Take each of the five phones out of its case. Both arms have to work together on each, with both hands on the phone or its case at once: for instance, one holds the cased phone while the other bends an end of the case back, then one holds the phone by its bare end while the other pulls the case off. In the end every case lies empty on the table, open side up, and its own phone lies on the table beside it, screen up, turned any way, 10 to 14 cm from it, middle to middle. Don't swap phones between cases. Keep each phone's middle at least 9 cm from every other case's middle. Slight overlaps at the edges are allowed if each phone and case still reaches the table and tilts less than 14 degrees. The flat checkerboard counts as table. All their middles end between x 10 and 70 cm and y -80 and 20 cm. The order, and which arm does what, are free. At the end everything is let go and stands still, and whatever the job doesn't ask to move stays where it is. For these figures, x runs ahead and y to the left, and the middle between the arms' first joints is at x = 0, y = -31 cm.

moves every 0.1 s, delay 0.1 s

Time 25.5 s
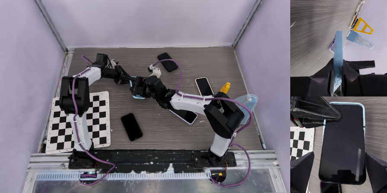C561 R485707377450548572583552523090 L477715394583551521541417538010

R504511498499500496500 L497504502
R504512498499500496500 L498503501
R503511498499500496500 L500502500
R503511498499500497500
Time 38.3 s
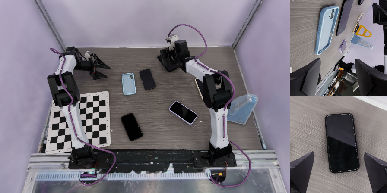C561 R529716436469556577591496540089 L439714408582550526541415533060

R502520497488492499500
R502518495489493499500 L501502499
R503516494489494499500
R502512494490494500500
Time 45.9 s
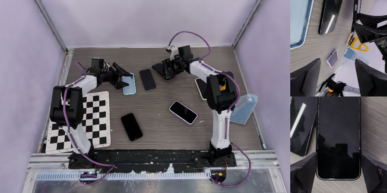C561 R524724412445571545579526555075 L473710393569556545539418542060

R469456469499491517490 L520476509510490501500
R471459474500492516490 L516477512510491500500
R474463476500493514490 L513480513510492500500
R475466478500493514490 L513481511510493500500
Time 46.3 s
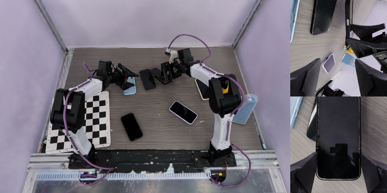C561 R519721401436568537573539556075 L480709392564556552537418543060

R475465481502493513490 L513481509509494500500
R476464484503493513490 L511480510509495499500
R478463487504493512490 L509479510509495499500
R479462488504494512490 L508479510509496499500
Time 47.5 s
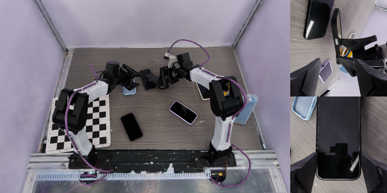C561 R515721393429564529567548556075 L486710393559557557536418544060

R485466496506495508490 L503480506508499498500
R486469497506496508490 L502484504506500499500
R490476498504497506490 L501490503504500499500
R495489500502498503490 L500498501
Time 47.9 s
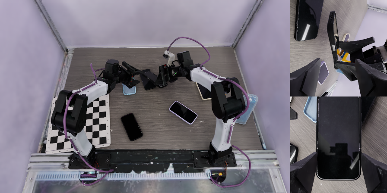C561 R511712393424557530562549562075 L486704395560551562535414538060

L500502501
R502508501 L500503500
R502508501 L500504500
R502508501 L500503500
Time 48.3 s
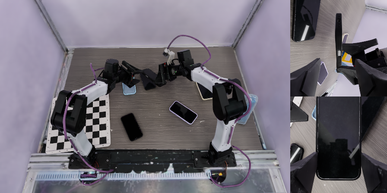C561 R510711392423556530560550563075 L486704395560551562534414537060

R502508501 L500503500
R502507501 L500503500
R502507501 L500503500
R502506501 L500503500
R501503502 L500503500
R501500503 L500503500
R501498504 L500503500
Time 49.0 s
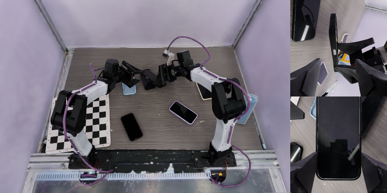C561 R511713392423558528561551561075 L486704395560551562534414537060

R501497504 L500503500
R501497504 L500503500
R501499503 L500503500
L500503500
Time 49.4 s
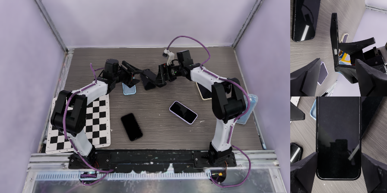C561 R510712392423557529561550561075 L486704395560551562534414537060

L500502500
hold
hold
hold
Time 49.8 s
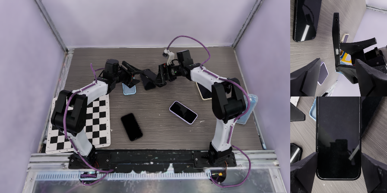C561 R511713392424558529561550561075 L486705395560551562535414538060

L506507507499500500491
L512514513498499499491
L520519522498499499492
L526517527
L525506527504499498500
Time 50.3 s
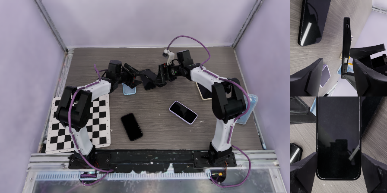C561 R511713392424558529561550561075 L490714398559556558536417543051

L520498525506499498500
L512491518506499498460
L506488514506499498460
L503487510505499498460
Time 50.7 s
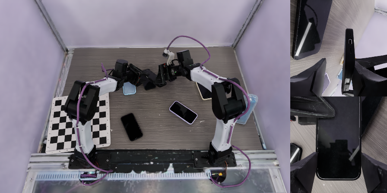C561 R511713392424558529561550561075 L495716402560555558535416543028

L502491506504499500486
R500497500 L500497503502500501490
R500497500 L500497504502499501490
R499497500 L500497503502500501490
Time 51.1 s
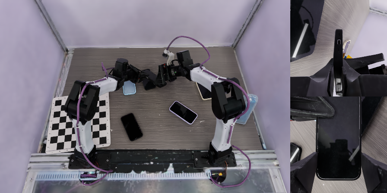C561 R511713392424558529561550561075 L495714404561552560533415541011

R498502498505504505490 L500498503498497497490
R496508495509507509490 L499499502494494493490
R495513493512510513490 L499500501491491490490
R493513491514512514490 L499499500488488486490
R491514491514512513490 L498496500487486483490
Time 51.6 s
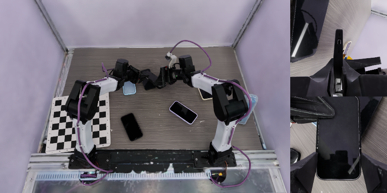C561 R511715392421548538561551561075 L495717403560554559532416545011

R489515491515512513490 L499493502486485481490
R487516492516512512490 L500489504487484479490
R486516492517512512490 L501486506488484478490
R486517492512508508490 L502484506491487481490
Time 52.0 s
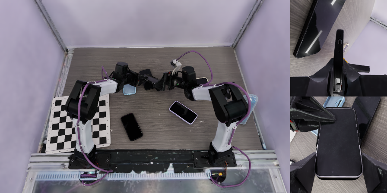C561 R510717391421529554560552560075 L494720402558557558520421558011

R488517491506505503490 L504483505495490484490
R492512490498498494490 L508478505501496489490
R495509489492493488490 L509477504505500493490
R495510488491492488490 L509478502505501494490
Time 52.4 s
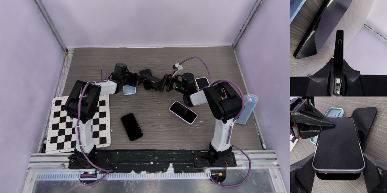C561 R509717393423521560561552560075 L492721403556558560511424564011

R496509488489489486490 L510477502506503496490
R498508487489489486490 L511477501507505497490
R499506488488488486490 L511477501508506498490
R501503488489488486490 L511476501509507499490
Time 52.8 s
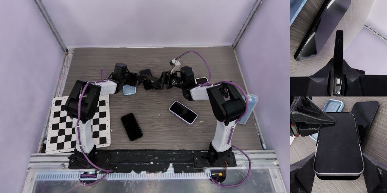C561 R509717393422532553561552560075 L492721403555558560513423562011

R502501489489488486490 L511476501510508499490
R503499489489489487490 L511477501509508500490
R502501488491491490490 L511478500508507499490
R502503487493493494490 L510481498506506499490
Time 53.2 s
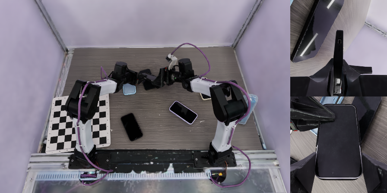C561 R509715394422545544562550560075 L493719405556555562517419557011

R501506486495495496490 L508485496503504498490
R500506487496495498490 L507486496502503497490
R499505489497495499490 L506485498502503497490
R499504490498496499490 L505485499502502496490
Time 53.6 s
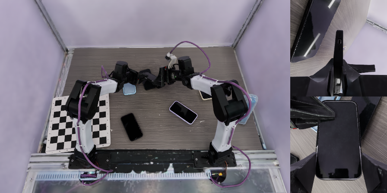C561 R510715393423549541563550559075 L494719404557555561521419554011

R499504490498496499490 L505485499502502496490
R498503491499496499490 L504485499502502496490
R498503491499496499490 L504485500502502496490
R498502492500496499490 L504485500502502496490
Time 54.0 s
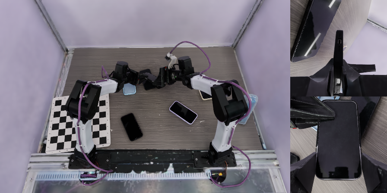C561 R510716393423550540563550559075 L494719404557556560521419555011

R498502493500496499490 L504485501502501496490
R498502493500497500490 L503485501503501496490
R498502494500497500490 L503485502503501497490
R497502494 L502486502503500497490
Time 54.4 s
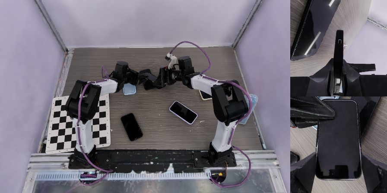C561 R510715392423550540563550559075 L494719403558555560521419555011

R497504495 L502489502502500497490
R497506495 L502491502502500497490
R498506495 L502493502
R498506497 L501497502
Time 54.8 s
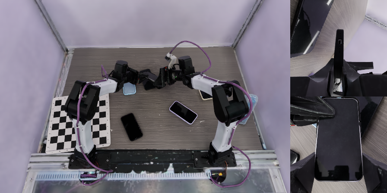C561 R510715392422549538561549563075 L495715403560552560519417553011

R498506498 L499502503
R499506498497501500490 L499502503
R499506498497501500490 L499502503
R499506498497501500490 L499503503
R499506498497501500490 L499502503
R499505498497501500490 L499502502
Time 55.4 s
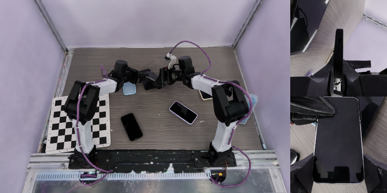C561 R510715392422549538561548563075 L495715403560552560518417553011

R499505498497501500490 L499503502
R499505497497501500490 L499503502
R499506497497501500490 L499503502
R499505497497501500515 L500503502
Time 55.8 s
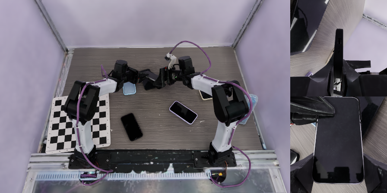C561 R510715392421548538561548563075 L495715403560552560518417553011

R500505498497501499515 L500503502
R500504498497501499514 L500503502
R505496506500504500500 L498508499498500503490
R508490511502505501500 L497510499497499504490
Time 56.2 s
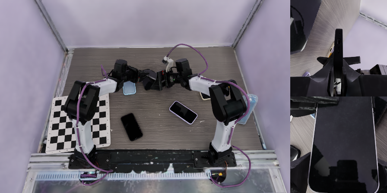C561 R508719388421551533559551563089 L496712404562548562516415550011

R508489512503505501500 L496512498497499504490
R508489512503505500500 L496511498497499504490
R507490512504504500500 L497511498497499503490
R506490511504503500500 L498510497497500503490
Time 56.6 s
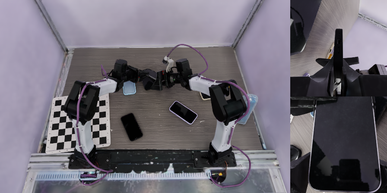C561 R508719388421551533559552561089 L495712405561549563517415550011

R506486511504503500500 L498510497496500503490
R507481512504502500500 L499509496497501502490
R507478512504502500500 L500507496497502501490
R506476513504501500500 L501505497
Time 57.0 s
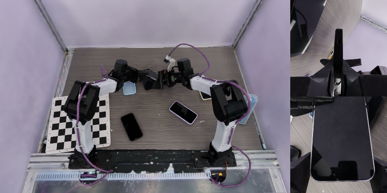C561 R510717389422552535561552560089 L495714405559551562518417552011

R505476512504500500500 L501504497
R505477510504499500500 L501502498
R503482507504499500500 L501499499
R501486505504498500500 L501498499
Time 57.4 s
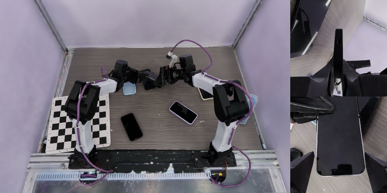C561 R512713392422552536562552558089 L495715404559553561519417553011

R499488503504498500500 L501498499
R498489504505498500500
R498489504505498500500
R498488505505497500500
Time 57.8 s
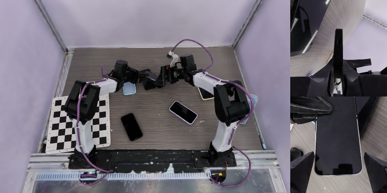C561 R513713392423552536562553558089 L495715404560553560519417553011

R498489505505498500500
R498491504504498501500
R499496500
hold
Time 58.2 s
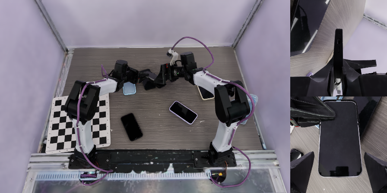C561 R512710393422550537561550561089 L495715404560553560519417553011

hold
hold
hold
R500502500
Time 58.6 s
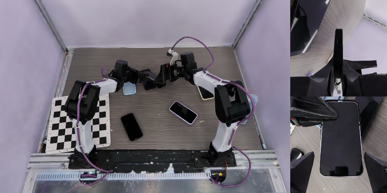C561 R512710393421550537561550562089 L495715404560553560519417553011

R500502500
hold
R500502500
R500503500
R500503499
R500503499
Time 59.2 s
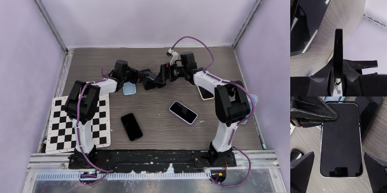C561 R512709393421549537560550562089 L495715404560553560519417553011

R501507499
R503510499
R503510499
R502510499
R501508499498500500468
R500508499498500500468
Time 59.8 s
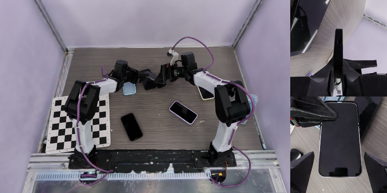C561 R512710393421549538560550562082 L495715404560553560519417553011

R501508498498500500476
R500508498498500500487
R500507498497500500487
R500507498497500500487
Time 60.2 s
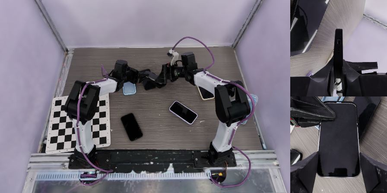C561 R512710394421548538560549563072 L495715404560552560519417553011

R509508502497502500490 L509501506501502500490
R517509506498504499490 L518502511501504500490
R527511510498507499490 L531504518501507500490
R535513512497510499490 L539506522500509500490
R527512508497508500490 L530505516500507500490
